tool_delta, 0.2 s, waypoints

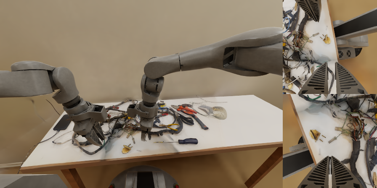R 13 520 418, -8 100 2, 25 0 97, 4. L -192 462 358, 20 97 9, -4 11 -99, 23. Base. Camera 576, 0 50 87, 100 0 0

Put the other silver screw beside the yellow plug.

R517488517501499499496 L500500500500500500502
